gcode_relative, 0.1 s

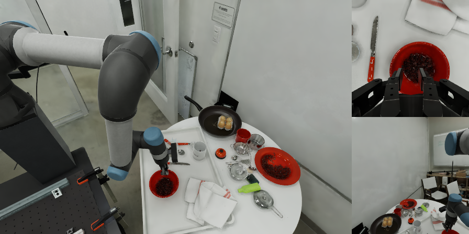R 417 -279 152, 12 -9 -99, -55 -84 1, 28. Camera 175 -684 1019, 42 56 -71, 80 -60 0

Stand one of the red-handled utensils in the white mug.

G91 G1 X2.3 Y4.8 Z0.0 A0.0 B-0.4 C-0.6 S27.8
